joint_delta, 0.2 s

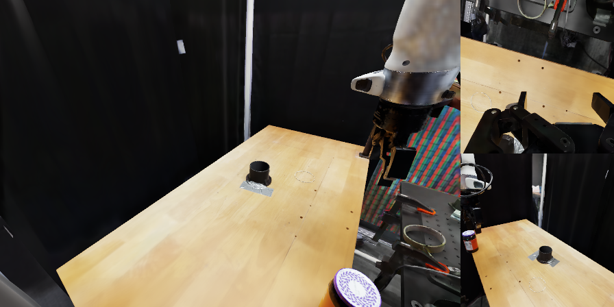R joints 13 -21 20 -148 0 122 13, 326 188 234, -6 -16 -99, -31 94 -13, 84. Camera 359 656 478, 56 -66 -50, -77 -64 -1

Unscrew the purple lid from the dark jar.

R555559531527536575447500
